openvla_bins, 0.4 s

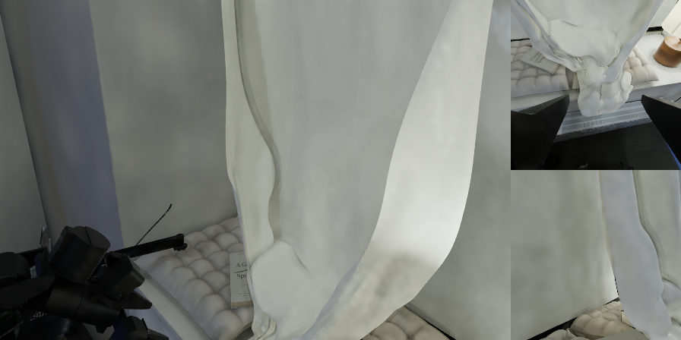R -171 252 786, 69 42 60, 47 38 -80, 86. Camera 864, 0 -91 -42

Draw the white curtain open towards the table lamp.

144 109 146 132 126 113 255
